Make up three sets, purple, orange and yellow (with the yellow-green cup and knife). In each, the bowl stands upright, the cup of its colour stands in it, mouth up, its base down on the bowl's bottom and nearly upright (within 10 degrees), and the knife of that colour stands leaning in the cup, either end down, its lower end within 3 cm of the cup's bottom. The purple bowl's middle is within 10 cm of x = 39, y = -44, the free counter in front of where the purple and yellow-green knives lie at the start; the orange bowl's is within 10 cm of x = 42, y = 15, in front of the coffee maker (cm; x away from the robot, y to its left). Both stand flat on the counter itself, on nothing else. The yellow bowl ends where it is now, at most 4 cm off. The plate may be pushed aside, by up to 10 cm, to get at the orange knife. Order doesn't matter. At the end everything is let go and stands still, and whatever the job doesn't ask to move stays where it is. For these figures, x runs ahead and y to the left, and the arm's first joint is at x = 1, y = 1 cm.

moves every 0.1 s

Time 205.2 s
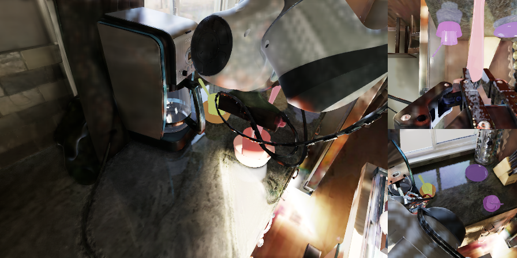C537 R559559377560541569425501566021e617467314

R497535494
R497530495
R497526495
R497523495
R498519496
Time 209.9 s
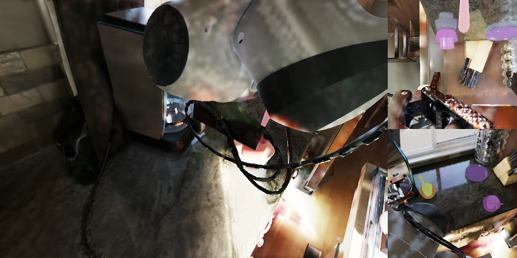C537 R545554361558543569424497565088e609470313

R487458481498501497500
R489463482498501496500
R491467483498501496500
R494478487498501496500
R497487491498501496500
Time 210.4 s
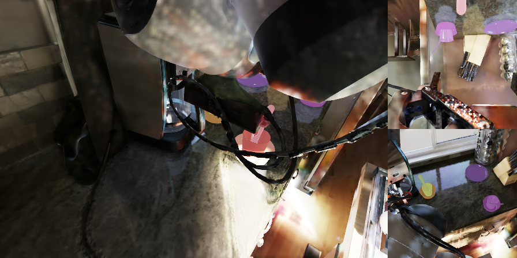C537 R541543357557543570424496565088e610469312

R499493494498501496500
R500496495498501496500
R500496495498501496500
R500496495498501496500
R499497495499501497500
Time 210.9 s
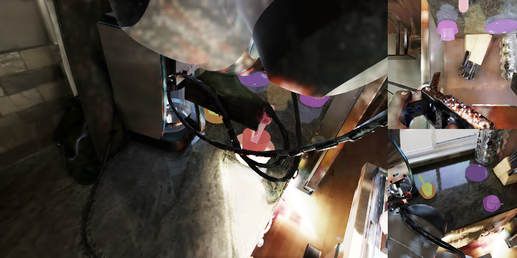C537 R541541356558543569424498565088e610469312

R498499496
R498501498
R498502499
R499502500
hold
